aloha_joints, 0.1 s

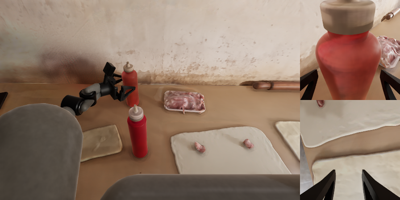R joints -49 108 -77 -92 11 -31 -49, 238 -500 130, 4 25 -97, 99 -15 1, 37. L joints -2 44 -7 -104 32 5 -44, 591 164 140, 58 -79 -21, -81 -59 0, 89. Torso joints 707. Base. Camera 65 61 573, 70 0 -72, 0 -100 0
[-0.042, 0.769, -0.115, -1.808, 0.566, 0.080, -0.775, 0.99, -0.849, 1.890, -1.344, -1.598, 0.185, -0.536, -0.850, 0.41, 0.707, 0.000, 0.000, 0.000]

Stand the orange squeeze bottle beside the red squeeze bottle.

[-0.056, 0.747, -0.129, -1.791, 0.551, 0.083, -0.773, 0.99, -0.849, 1.890, -1.344, -1.598, 0.185, -0.536, -0.850, 0.42, 0.707, 0.000, 0.000, 0.000]
